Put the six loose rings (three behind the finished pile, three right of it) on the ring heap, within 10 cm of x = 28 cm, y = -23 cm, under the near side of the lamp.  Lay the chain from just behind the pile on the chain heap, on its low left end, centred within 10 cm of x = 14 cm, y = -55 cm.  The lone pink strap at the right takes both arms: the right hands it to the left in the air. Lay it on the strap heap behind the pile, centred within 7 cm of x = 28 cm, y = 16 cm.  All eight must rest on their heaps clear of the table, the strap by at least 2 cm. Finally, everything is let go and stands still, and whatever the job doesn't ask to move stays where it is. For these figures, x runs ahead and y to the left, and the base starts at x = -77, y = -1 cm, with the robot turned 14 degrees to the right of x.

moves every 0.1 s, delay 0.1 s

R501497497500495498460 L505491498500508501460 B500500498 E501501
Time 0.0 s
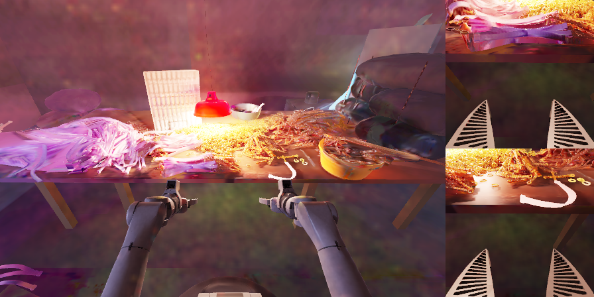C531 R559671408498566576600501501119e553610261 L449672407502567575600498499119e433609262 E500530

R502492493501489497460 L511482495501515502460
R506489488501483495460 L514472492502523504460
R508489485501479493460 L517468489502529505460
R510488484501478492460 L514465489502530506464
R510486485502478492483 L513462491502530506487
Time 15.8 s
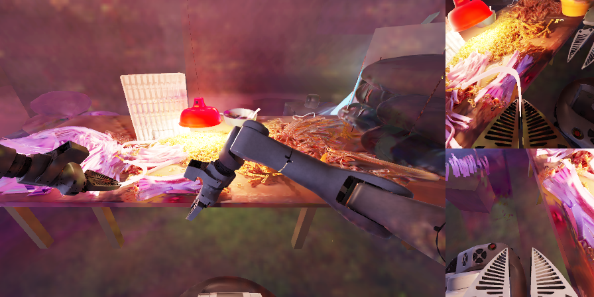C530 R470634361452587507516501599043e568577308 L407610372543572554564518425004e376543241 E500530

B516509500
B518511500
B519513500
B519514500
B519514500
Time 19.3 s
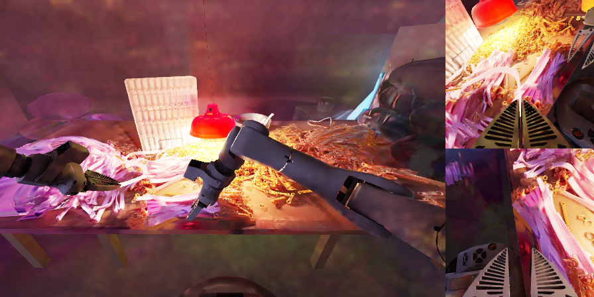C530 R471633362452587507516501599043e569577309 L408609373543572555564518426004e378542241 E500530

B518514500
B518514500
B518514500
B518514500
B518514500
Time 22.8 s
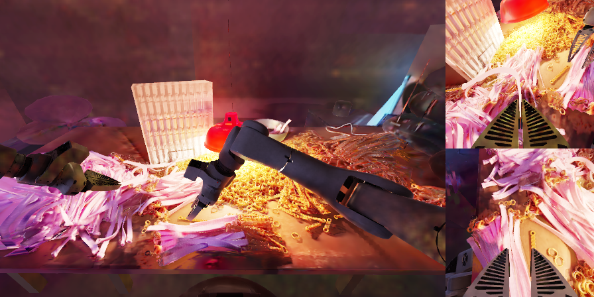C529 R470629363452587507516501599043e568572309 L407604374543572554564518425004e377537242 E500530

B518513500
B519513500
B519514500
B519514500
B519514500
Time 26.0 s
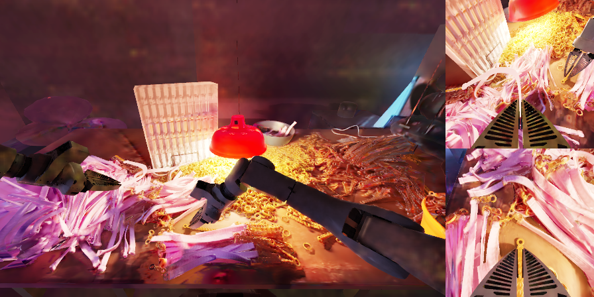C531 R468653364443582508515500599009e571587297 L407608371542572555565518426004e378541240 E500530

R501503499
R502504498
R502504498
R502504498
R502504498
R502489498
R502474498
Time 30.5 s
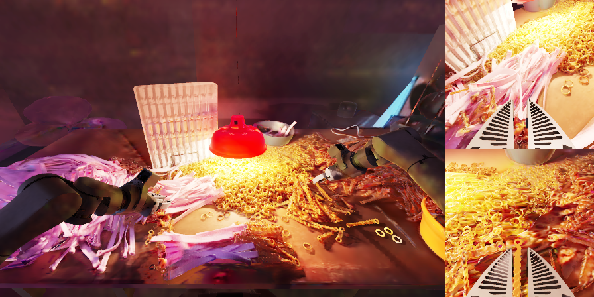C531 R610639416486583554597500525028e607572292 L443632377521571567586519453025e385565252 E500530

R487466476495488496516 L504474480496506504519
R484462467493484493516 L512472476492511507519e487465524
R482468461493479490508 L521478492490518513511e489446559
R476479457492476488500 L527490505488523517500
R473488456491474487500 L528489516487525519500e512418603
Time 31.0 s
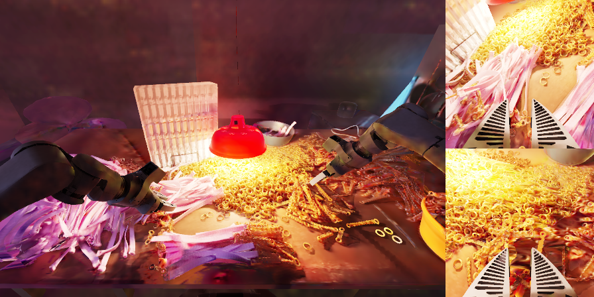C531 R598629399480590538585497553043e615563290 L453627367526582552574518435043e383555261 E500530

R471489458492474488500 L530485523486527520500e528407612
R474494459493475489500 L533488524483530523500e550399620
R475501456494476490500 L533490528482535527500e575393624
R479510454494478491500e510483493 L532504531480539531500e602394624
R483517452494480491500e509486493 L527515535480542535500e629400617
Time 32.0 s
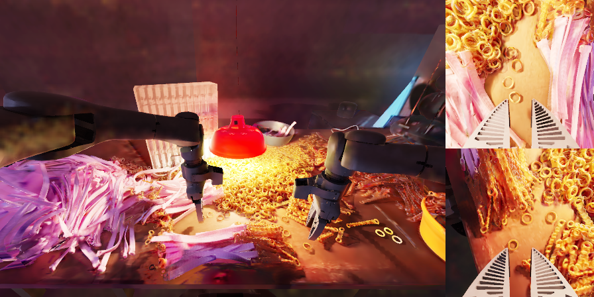C531 R575643348497600499523502597043e624551285 L478645373502600498510498400043e427519323 E500530

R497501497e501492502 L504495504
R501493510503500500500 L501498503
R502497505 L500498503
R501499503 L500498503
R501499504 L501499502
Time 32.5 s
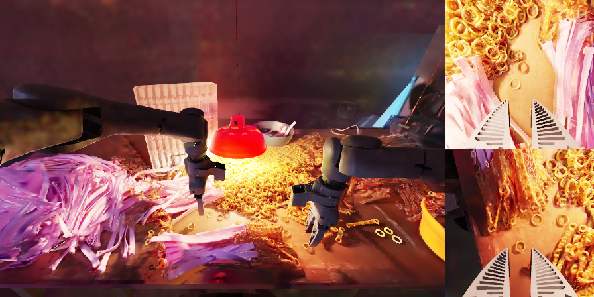C531 R574644345499600498519502598043e624549286 L478643376500600500507500400043e431517324 E500530

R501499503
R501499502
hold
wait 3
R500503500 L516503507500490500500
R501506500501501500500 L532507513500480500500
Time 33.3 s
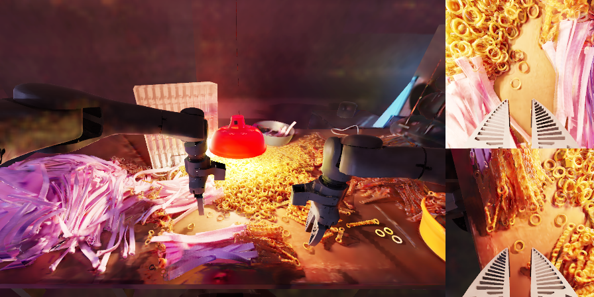C531 R574644346499600499519501598043e624549286 L480643377501600501510501400043e432517324 E500530

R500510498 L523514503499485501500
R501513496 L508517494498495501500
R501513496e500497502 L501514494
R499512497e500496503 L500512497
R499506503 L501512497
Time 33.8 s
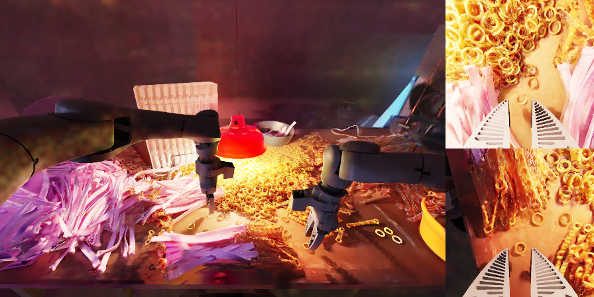C531 R574649345499600499520501598043e624550285 L486648380500600500525500403043e442523326 E500530

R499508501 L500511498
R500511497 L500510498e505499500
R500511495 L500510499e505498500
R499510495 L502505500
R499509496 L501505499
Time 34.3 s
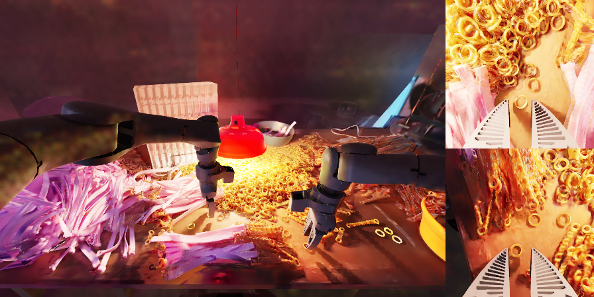C531 R574652347499600501520500598043e624550286 L486652380500600501525500403043e443524326 E500530

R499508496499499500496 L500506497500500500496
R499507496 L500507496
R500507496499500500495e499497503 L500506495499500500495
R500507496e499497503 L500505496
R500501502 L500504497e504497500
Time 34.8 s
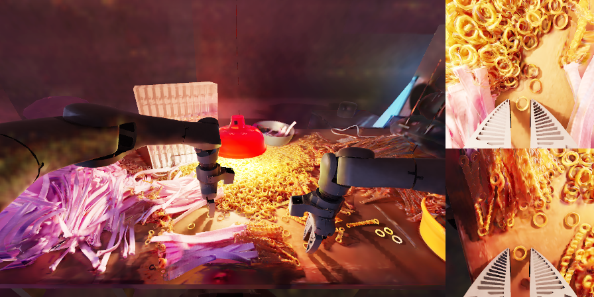C531 R574655345499600499520501598038e624551286 L487654381500600501525501403038e444525326 E500530

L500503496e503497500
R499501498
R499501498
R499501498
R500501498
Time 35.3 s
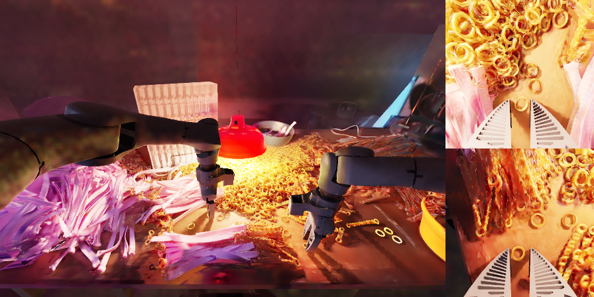C531 R574655346499600500519500598037e624550286 L486655380500600501525501403038e445525326 E500530

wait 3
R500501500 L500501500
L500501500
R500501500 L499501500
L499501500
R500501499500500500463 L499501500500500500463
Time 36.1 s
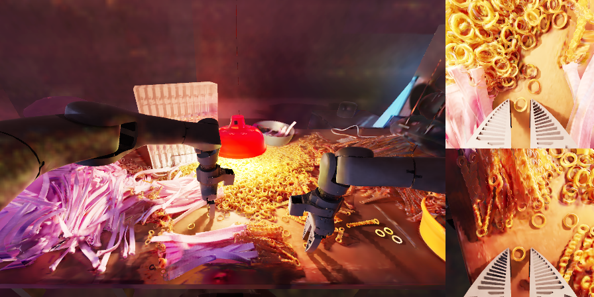C531 R574655346499600500519500598037e624550286 L487655380500600501525501403038e445525326 E500530

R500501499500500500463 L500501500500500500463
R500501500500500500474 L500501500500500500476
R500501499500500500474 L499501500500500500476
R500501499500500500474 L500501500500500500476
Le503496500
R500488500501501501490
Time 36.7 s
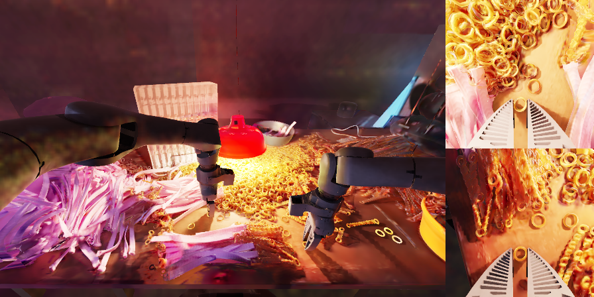C531 R574655346499600500519500598027e624550286 L487655380500600501525501403025e444524326 E500530

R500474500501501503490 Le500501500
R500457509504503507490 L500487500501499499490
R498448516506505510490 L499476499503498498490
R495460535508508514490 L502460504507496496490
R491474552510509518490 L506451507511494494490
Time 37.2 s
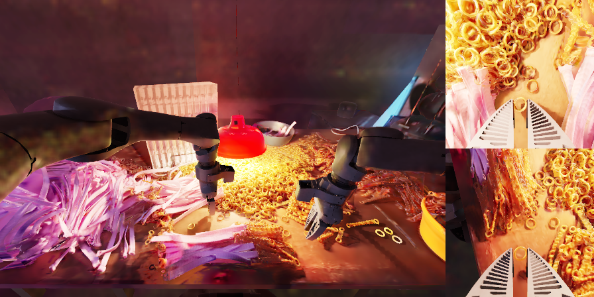C531 R572640349487599505525498597027e628545280 L488648380503600504526503404025e439523325 E500530

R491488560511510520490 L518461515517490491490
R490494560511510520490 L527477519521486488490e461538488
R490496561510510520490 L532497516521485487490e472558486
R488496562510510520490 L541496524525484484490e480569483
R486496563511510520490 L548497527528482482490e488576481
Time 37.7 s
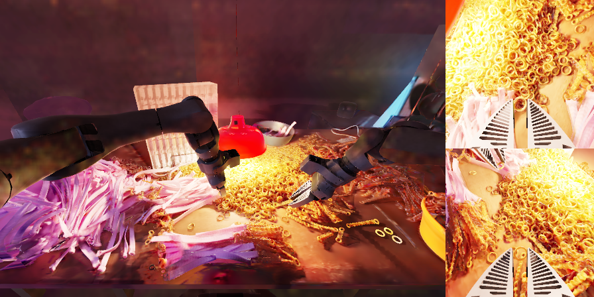C531 R565633379456586527543494590027e629546278 L500633390516592535544525414025e424532321 E500530

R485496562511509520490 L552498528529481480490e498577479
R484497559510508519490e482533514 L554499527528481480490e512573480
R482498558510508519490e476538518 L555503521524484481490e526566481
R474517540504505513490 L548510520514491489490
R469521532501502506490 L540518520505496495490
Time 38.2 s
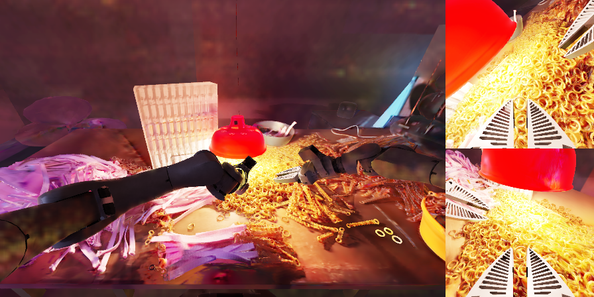C531 R558631409437561549558495581027e621558284 L522631406522561576573541446025e427560314 E500530

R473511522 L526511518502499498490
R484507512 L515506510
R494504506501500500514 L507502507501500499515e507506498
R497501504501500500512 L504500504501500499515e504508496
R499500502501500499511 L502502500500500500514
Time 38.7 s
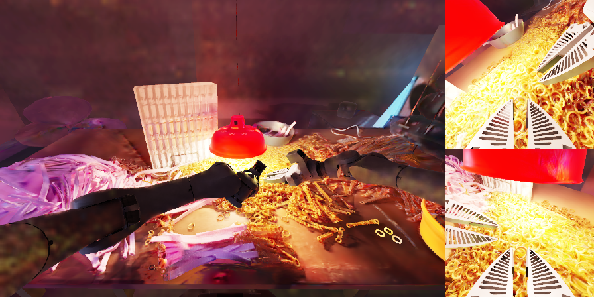C531 R549636417436558550560497580031e613565291 L531636412522558579576540449030e438565314 E500530

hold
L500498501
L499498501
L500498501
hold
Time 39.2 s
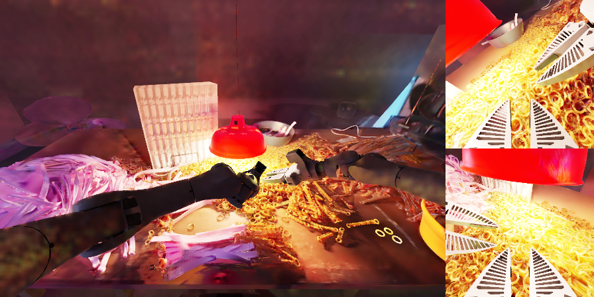C531 R549636417436558550560496580037e614565291 L531637412522558578576540449038e437566313 E500530

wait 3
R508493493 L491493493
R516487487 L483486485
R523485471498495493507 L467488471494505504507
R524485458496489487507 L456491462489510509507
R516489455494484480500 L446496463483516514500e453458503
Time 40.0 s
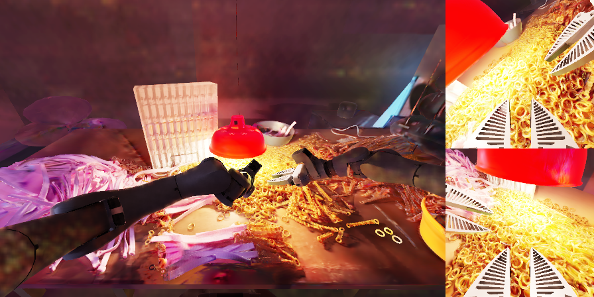C531 R556633406438566543552493585042e619559287 L521631402524564573570540441043e427560313 E500530

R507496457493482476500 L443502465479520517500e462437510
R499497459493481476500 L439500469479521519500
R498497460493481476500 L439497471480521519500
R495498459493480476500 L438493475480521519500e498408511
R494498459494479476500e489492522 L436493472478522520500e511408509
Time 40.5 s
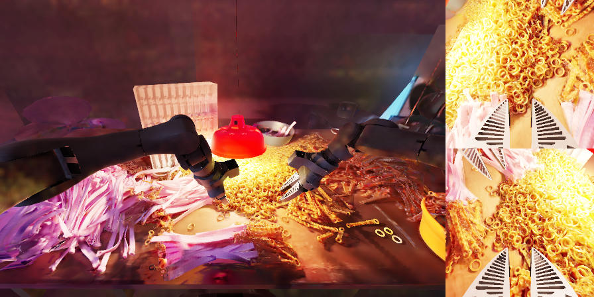C531 R560636382465592515517491598043e621550291 L496638380520592532531525408043e415532316 E500530

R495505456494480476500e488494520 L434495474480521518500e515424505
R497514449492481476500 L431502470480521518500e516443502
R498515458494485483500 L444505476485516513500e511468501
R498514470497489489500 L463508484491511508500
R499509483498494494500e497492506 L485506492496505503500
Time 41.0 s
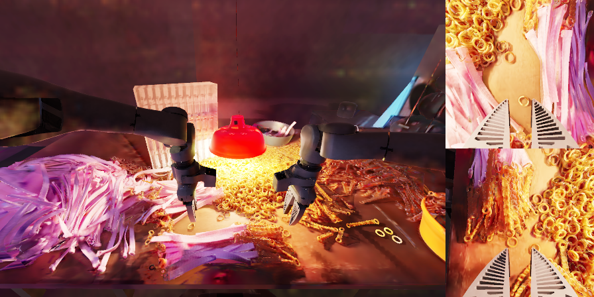C531 R561642362496600500488499599043e617547298 L471642366502600502501502400043e419510319 E500530

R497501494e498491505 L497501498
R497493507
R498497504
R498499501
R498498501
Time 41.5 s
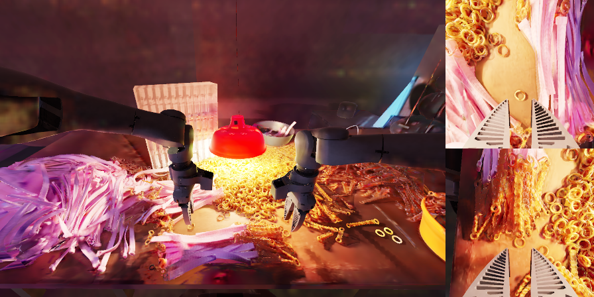C531 R561644358500600498484502599043e616546299 L468643365500600500499500400043e420510319 E500530

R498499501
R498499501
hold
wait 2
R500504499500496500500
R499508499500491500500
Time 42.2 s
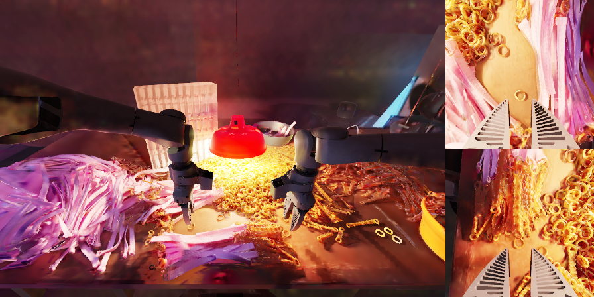C531 R561644359500600499483501599043e616546299 L468643365500600500499500400043e420510319 E500530

R500511498500493500500
R502513498e502492501
R503514498e501491502
R500506505
R499507502
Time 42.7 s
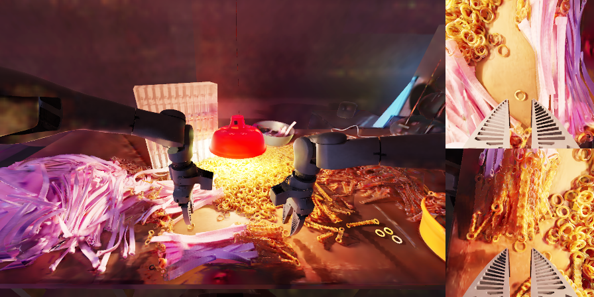C531 R561649358500600499477501597043e616544300 L468643365500600500499500400043e420510319 E500530

R499511497
R500512496 L502510500
R500511496e500495502 L503519500
R500510496e500492503 L502524499
R499503503 L501524499
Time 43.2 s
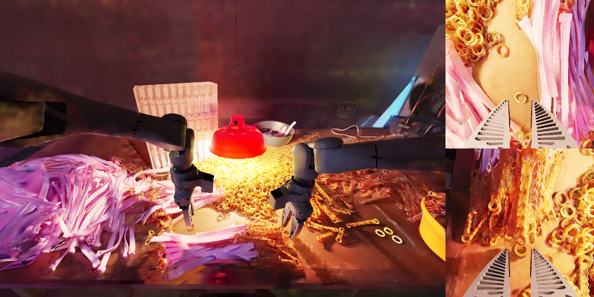C531 R561653358500600498477502597043e616545300 L469647365500600499499499400043e421512320 E500530

R499503502501499500496 L500519499
R500506498 L500514499
R500506497500499500495 L500509500501500500494
R500506497 L500507500501500500494
R500505497e499496502 L500504499
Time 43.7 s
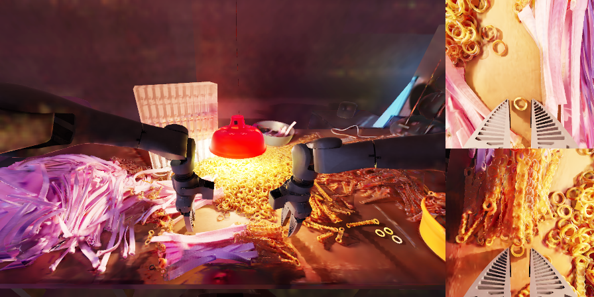C531 R560654359500600500477500597038e615543301 L469654365501600500499500400039e422516321 E500530

R501504497e500495502 L500502500
hold
hold
R500502498
R500501498
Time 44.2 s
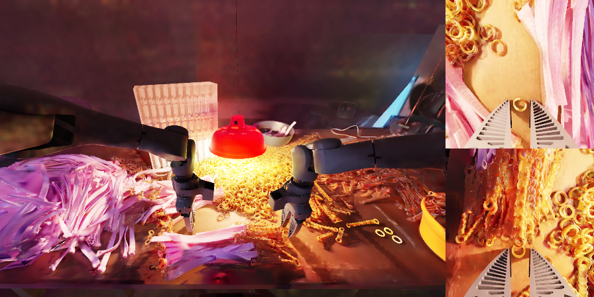C531 R561655359500600500476500597037e615542301 L469655365501600500499500400037e422517321 E500530

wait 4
R500501500 L500500500
L500501500
hold
hold
R500501500499500500463 L500501500500500500463
R500501500499500500463 L500501500500500500463
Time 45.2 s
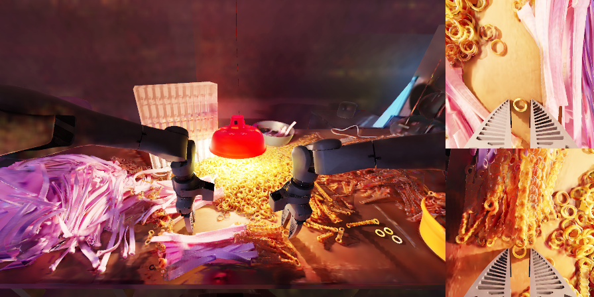C531 R561656359500600500476500597032e615542301 L469655365501600500499500400032e422517321 E500530

R500501499500500500473 L499500500500500500475
R500500499500500500473 L499500500500500500475
R500500499500500500473e500496502 L500500501500500500475
hold
hold
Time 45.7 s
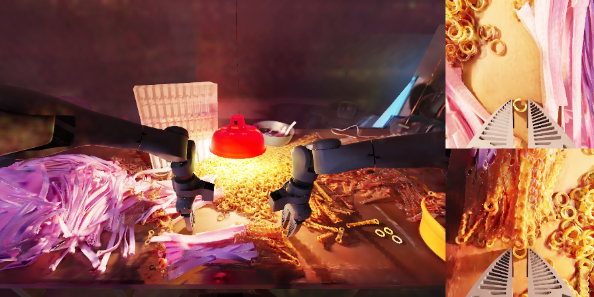C531 R560656359499600499476500597028e615542302 L469655365501600500499500400027e422517321 E500530

hold
hold
R500486500500502502490 L500486500502499499490
R500473500501504504490 L500473500503497498490
R499455510503509509490 L506456504507492494490
R498446519504513514490 L512448510511489491490
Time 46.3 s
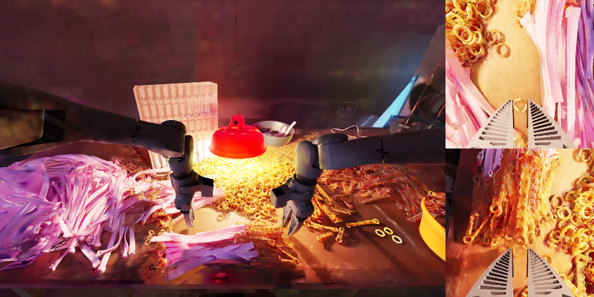C531 R560649358495600500479499598028e618540299 L470648366503600504502504400027e418515318 E500530

R496459536506518520490 L525463521515484487490
R493475548507521525490 L538481531519480484490
R495490552507523526490 L542501528518479484490
R495497552506523525490 L546508527518479484490
R494499552506523525490 L552510530519478482490
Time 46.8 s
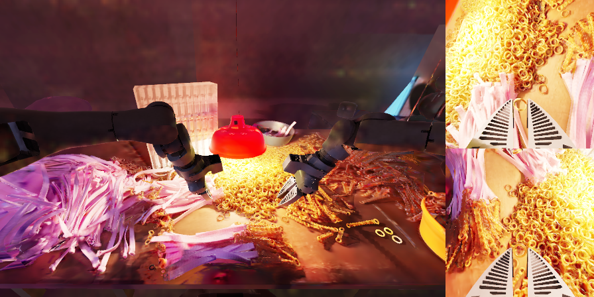C531 R554633379459589518516488598028e625540289 L487630384521589540534532412027e407525312 E500530

R493499553506523526490 L559509533521477480490e518570500
R492500552506522525490 L562508533521477479490e530571501
R490501553506522525490 L562507534520478479490e542572500
R480510544504514517490e483532510 L554517526511487487490
R472519536502507509490e475532520 L545522523503494493490
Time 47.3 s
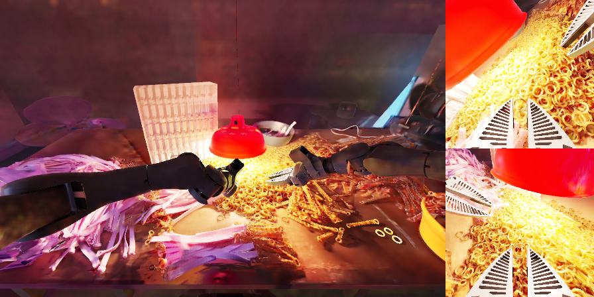C531 R549630407437562547556494583028e623550287 L512631405522560577572543445027e417554312 E500530

R474521518500503504490 L529516517501498497490
R484515508 L518511508e517511500
R493504506500500501514 L508508502500501500514e507510497
R496500504501500501511 L504508498499501500513
R497498502501500501510 L501505497499500500512
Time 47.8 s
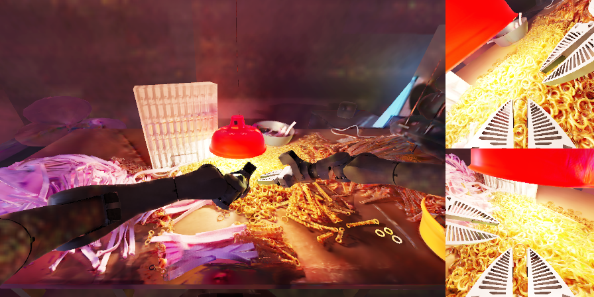C531 R541637415436558550560497580036e616558293 L522637411522557579575541449035e429562314 E500530

R498498501
R499498502
R499497502
R499497502
R500498502
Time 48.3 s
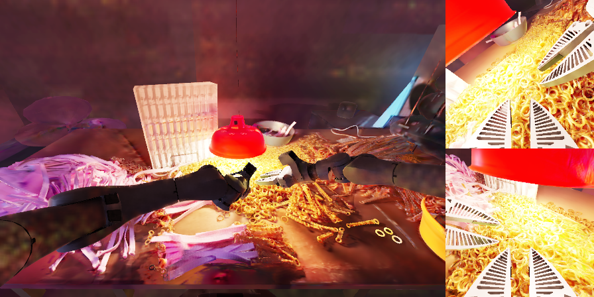C531 R541637415436558550560497580037e616559293 L522637411522557579576541449037e430562314 E500530

hold
hold
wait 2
R508494493 L492493492
R516487486 L483486483499501501500
R526485475498493491507 L474487471490508507507
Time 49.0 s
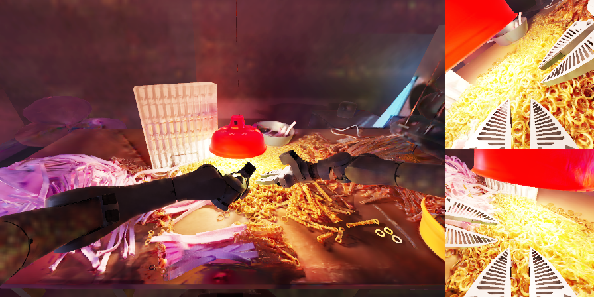C531 R542635413435557550560497580037e617557292 L521635409522557579576541449037e428560314 E500530

R530486466495486483507 L468490463482514513507
R525491468494482478500 L470490470480518517505e485444516
R518496473495481476500 L475495476478520518500e505433523
R512499475495480476500 L477497479477520519500
R509499475494479475500 L478492485479519518500
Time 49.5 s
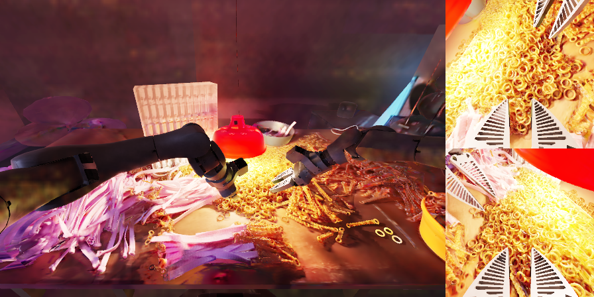C531 R553633397447580528533489594042e621547293 L509636389523586545547531417043e422539319 E500530

R508501476494479475500 L479497482478520518500e555419517
R507501476495479476500e484487524 L476502478476522520500e571428511
R509507473495480476500e484490521 L478504483480520517500e568451505
R511515468494480475500 L476510482482518516500e562474502
R511517471495483480500 L486504492490511509500e538488500
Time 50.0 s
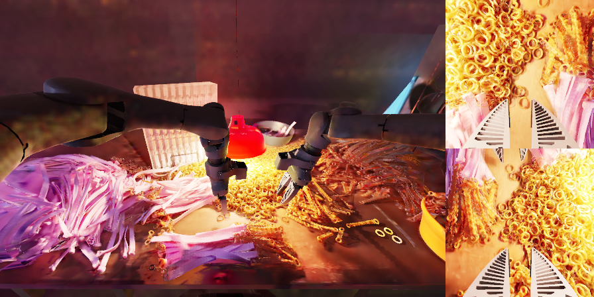C531 R559638382482598504492494599042e614540303 L498643376505600505514504401044e442514325 E500530

R510517477497486485500 L502496503499504502500
R508511487498493491500 L502497502
R502502496499498497500e497493504
R503499501e499493502
R503497503
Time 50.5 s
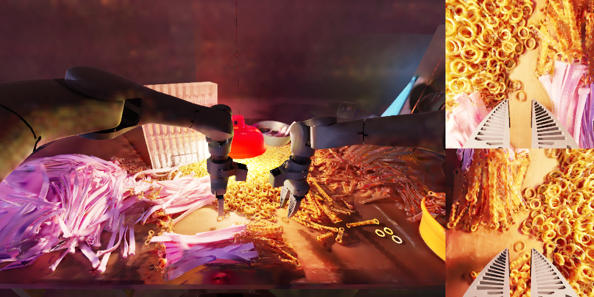C531 R562644373499600498476502597042e610538308 L497643375500600500508500400044e451512325 E500530

R501499502
hold
hold
hold
hold
hold
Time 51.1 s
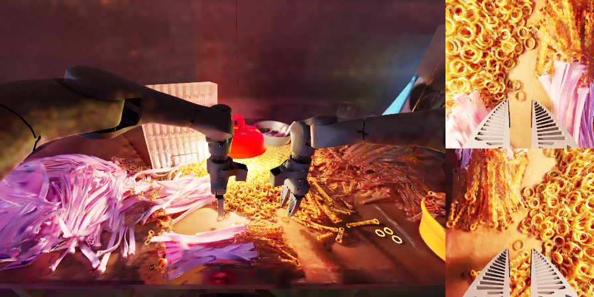C531 R563644374500600498476501597042e610538308 L497643375500600500508500400044e451512325 E500530

hold
R500504499
R500508497
R500512497 L501505499
R500514497 L501510498
R501513497e498497503 L501514498
R500512497e498495503 L501514499
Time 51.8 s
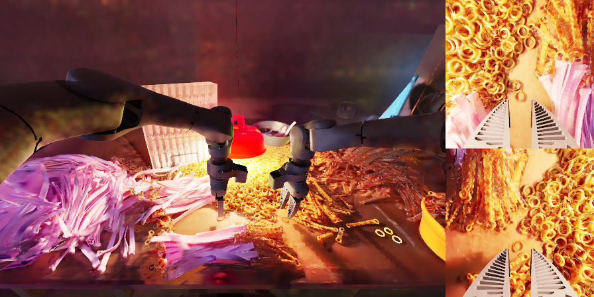C531 R563648373500600498476501597042e610539308 L497645375500600500508500400044e451513325 E500530

R498506504 L501514500
R498507503 L502513501
R500509499 L501512501
R500510497 L501510502
R499509497 L501509503500501499496
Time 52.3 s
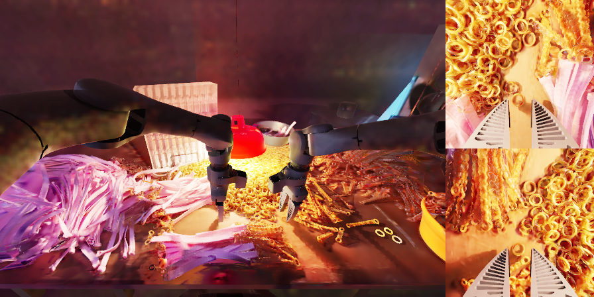C531 R563652374500600499476501597042e609538309 L497651374500600499508499400044e452517326 E500530

R499508497 L501508503
R500507497500500500496e499496502 L501507502
R500506498e499495502 L500506502
R498500503501500500495 L501505502
R499502501 L501504502
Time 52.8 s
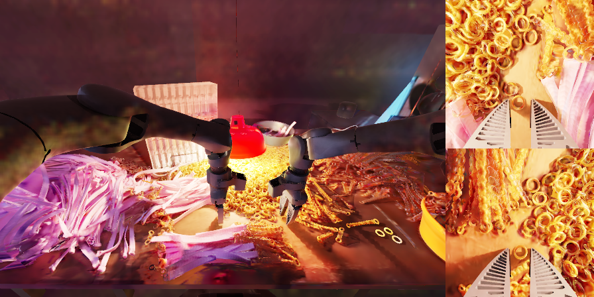C531 R563655374500600499476501597039e608538309 L497654374501600499508499400040e452519326 E500530

R500502499 L501503502
R500501498 L500502503
R500501498 L500501503
R500501499 L501501503
L501501503
L501501503
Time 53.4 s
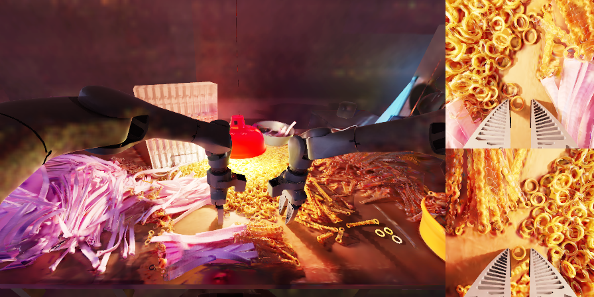C531 R563655374500600500476500597037e608538309 L497655374501600499508499400040e453519326 E500530

L501500502
L501500502
hold
R500501499
R500501500
R500501500
hold
R500501500500499500463 L500500500500501500461
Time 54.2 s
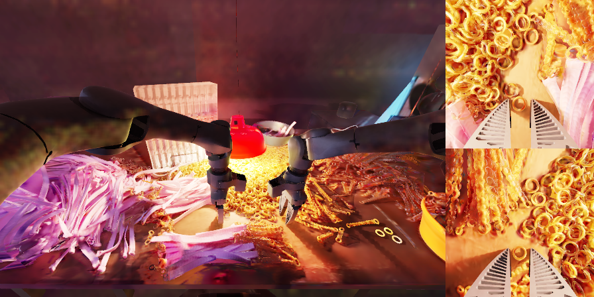C531 R563656374500600499476501597037e608538309 L497655375501600499508499400039e453519326 E500530

R500501500500499500463 L500500500500501500461
R500500501500500500475 L500500499500500500476
R500500501500500500476 L500500499500500500476
R500500501500499500476 L500500499500500500476
hold
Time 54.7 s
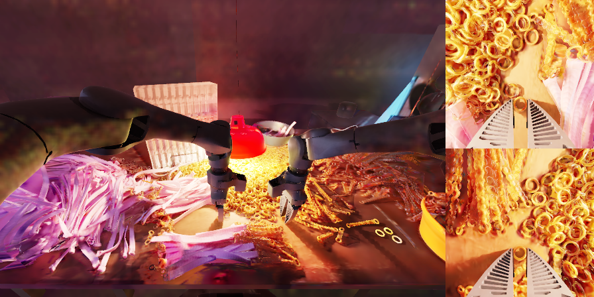C531 R563656374500600499477501597025e608538309 L497655375501600500507500400026e453519326 E500530

hold
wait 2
R500486500501501502490 L500487499502498499490
R499472500501503504490 L500474499503497498490
R499455509503509510490 L503459504507493495490
R499444519505513515490 L508450509512490492490
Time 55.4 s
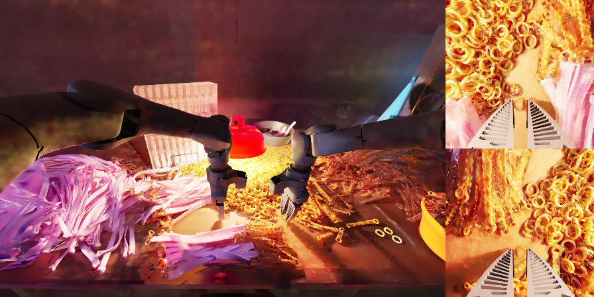C531 R562650373495600499479500598025e611537307 L499648375503600504510504401026e447517326 E500530

R500456534506518520490 L515461515516485488490
R498471546507521524490 L520478520519482486490
R500486549507523525490 L523496518519481485490
R500493547506523526490 L529502518521480484490
R500495546506522526490 L533503520522478483490
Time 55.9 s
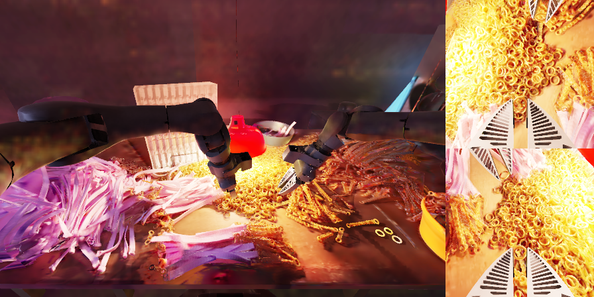C531 R558632393459590518516488598025e619538298 L510632387520591537536528411026e429526323 E500530

R500495547506522525490 L538502522524477481490
R498497548506522525490 L542502523524477480490
R496498548506522525490e491536495 L545505519522479480490e525553491
R484508541504515517490e481535507 L543511519513487486490e535532498
R475525530501508509490 L538512526506494493490
